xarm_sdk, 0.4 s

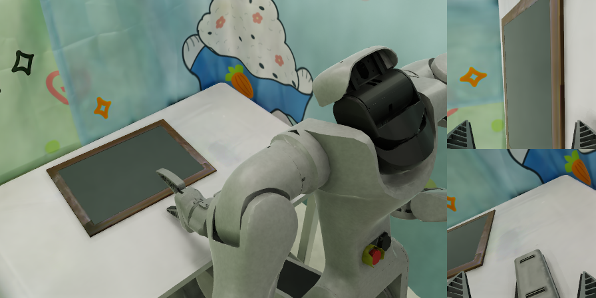R 267 -191 82, 93 7 -37, -9 -91 -41, 109. L 406 117 81, 93 -4 -36, -35 5 -93, 101. Camera -311 523 961, 57 -47 -67, -64 -77 0
right.set_servo_cartesian([267.3, -191.4, 82.4, -132.2, -56.5, -48.4])
right.set_gripper_position(770)
left.set_servo_cartesian([406.3, 117.4, 81.0, -110.9, 2.0, -93.4])
left.set_gripper_position(716)

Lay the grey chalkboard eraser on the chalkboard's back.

right.set_servo_cartesian([263.6, -193.8, 77.1, -145.6, -63.2, -33.5])
right.set_gripper_position(850)
left.set_servo_cartesian([384.3, 134.3, 107.1, -111.8, 2.0, -93.4])
left.set_gripper_position(724)
